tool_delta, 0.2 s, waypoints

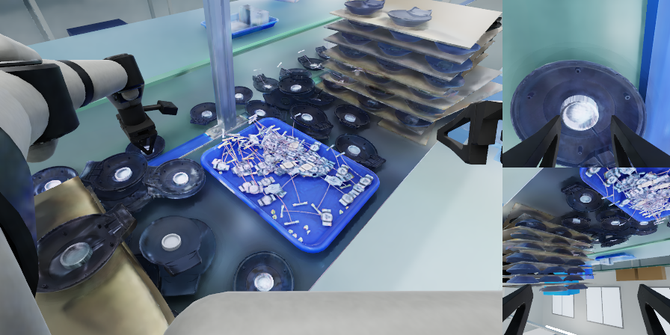R 302 204 261, -5 63 77, -100 -4 -3, 89. L -291 453 521, 0 100 -1, 61 -1 -79, 42. Base. Camera 466, 0 72 70, 100 0 0

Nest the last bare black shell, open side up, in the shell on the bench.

L501500503500500500501 B500500500
